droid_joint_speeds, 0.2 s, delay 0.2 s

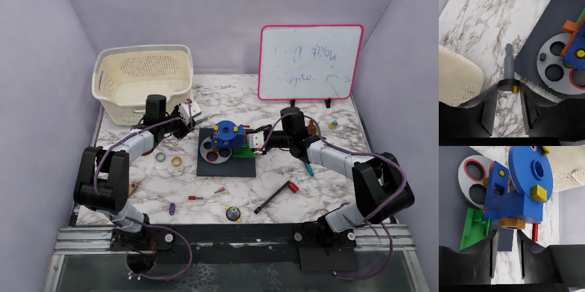R joints 25 86 43 7 -42 -73, 325 -62 129, 27 86 -44, 75 9 65, 28. L joints -13 91 50 5 34 37, 394 150 114, 54 -67 -51, -83 -51 -22, 34. Camera -168 55 940, 49 -1 -87, -1 -100 1

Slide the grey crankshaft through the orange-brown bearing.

[-0.02, 0.00, 0.00, -0.01, -0.01, -0.01, 0.68, 0.00, 0.01, -0.01, 0.02, 0.00, 0.00, 1.00]
